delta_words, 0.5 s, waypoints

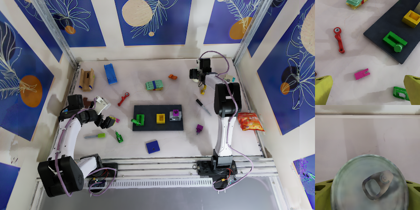R 254 893 768, 0 68 73, 100 -1 0, 71. L -273 805 424, 53 70 48, 67 -1 -74, 93. Camera 949, -2 86 51, 100 2 0

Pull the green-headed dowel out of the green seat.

R down 2 near 6 tipnear 2 close 40 L right 0
